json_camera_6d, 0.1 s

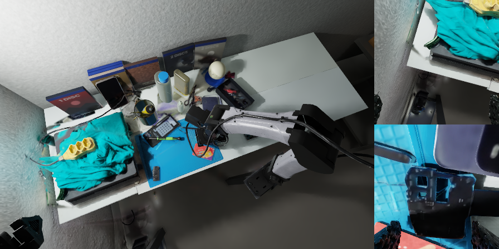R 89 65 771, -1 33 94, 98 -17 7, 63. L -372 241 401, -26 -6 96, 81 -55 18, 94. Camera 768, 1 -33 -94
{"right": {"position": [0.089, 0.065, 0.771], "rotation": [-0.181, -0.929, 0.324, 0.983, -0.169, 0.066], "gripper": 0.063}, "left": {"position": [-0.372, 0.241, 0.401], "rotation": [-0.522, -0.830, -0.198, 0.811, -0.555, 0.185], "gripper": 0.094}}

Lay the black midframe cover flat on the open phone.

{"right": {"position": [0.091, 0.070, 0.779], "rotation": [-0.179, -0.929, 0.324, 0.984, -0.166, 0.068], "gripper": 0.064}, "left": {"position": [-0.372, 0.241, 0.401], "rotation": [-0.522, -0.830, -0.199, 0.812, -0.555, 0.184], "gripper": 0.094}}
